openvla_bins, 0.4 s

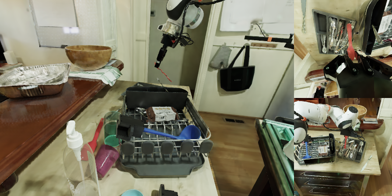R 58 -182 844, -37 87 33, -19 28 -94, 29. Camera 452, 4 -89 -45

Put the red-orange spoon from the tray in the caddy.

143 122 81 142 96 153 0
